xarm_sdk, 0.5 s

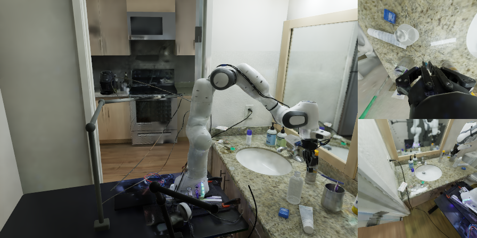R 508 -264 144, 6 -17 -98, 37 92 -14, 16. Camera -408 -1120 744, 25 92 -30, 97 -26 0
arm.set_servo_cartesian([507.6, -264.1, 143.6, -172.0, 6.6, 159.1])
arm.set_gripper_position(152)

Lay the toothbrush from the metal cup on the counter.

arm.set_servo_cartesian([517.6, -223.3, 86.4, -176.9, 21.3, 145.0])
arm.set_gripper_position(1)
